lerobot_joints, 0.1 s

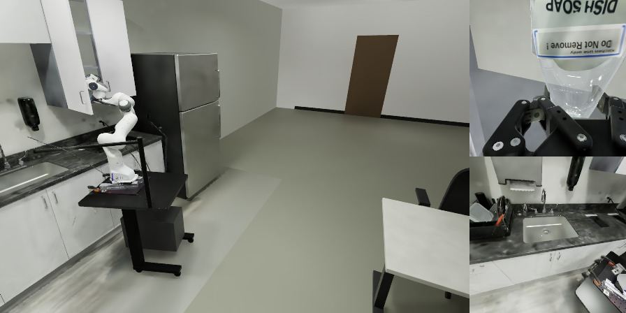R joints 69 -60 -73 -84 -124 150 56, 536 -583 671, 71 -70 4, 70 71 -3, 63. Camera -1179 1818 972, 10 -91 -39, -99 -11 0
{"j1.pos": 68.7, "j2.pos": -60.3, "j3.pos": -73.2, "j4.pos": -84.3, "j5.pos": -123.5, "j6.pos": 150.3, "j7.pos": 56.2, "grip.pos": 72}

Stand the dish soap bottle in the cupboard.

{"j1.pos": 66.5, "j2.pos": -59.9, "j3.pos": -72.3, "j4.pos": -87.1, "j5.pos": -123.7, "j6.pos": 149.7, "j7.pos": 57.2, "grip.pos": 100}
